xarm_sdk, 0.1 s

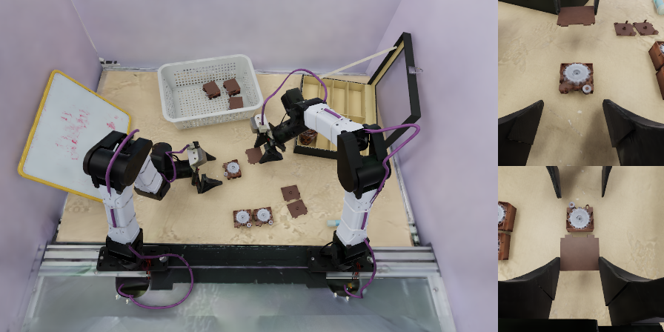R 321 -61 96, -20 79 -58, 97 25 1, 56. L 285 78 34, 26 -95 -20, -97 -26 0, 87. Camera -186 12 975, 46 -4 -89, 0 -100 4
right.set_servo_cartesian([321.4, -61.0, 95.6, 179.1, -54.8, 105.2])
right.set_gripper_position(532)
left.set_servo_cartesian([285.4, 77.6, 33.9, -179.8, -78.5, -75.1])
left.set_gripper_position(828)

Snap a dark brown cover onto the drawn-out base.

right.set_servo_cartesian([321.0, -56.7, 95.7, 177.5, -54.8, 106.5])
right.set_gripper_position(138)
left.set_servo_cartesian([285.4, 77.6, 33.8, -180.0, -78.5, -74.9])
left.set_gripper_position(824)
